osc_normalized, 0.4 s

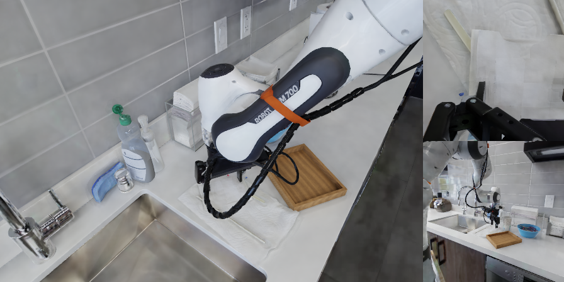R 589 247 22, -2 -1 -100, 23 97 -2, 88. Camera 170 508 604, 67 -37 -65, -52 -85 -5

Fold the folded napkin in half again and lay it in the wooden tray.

[-0.002, 0.003, -0.070, 0.000, 0.000, 0.000, -1.00]
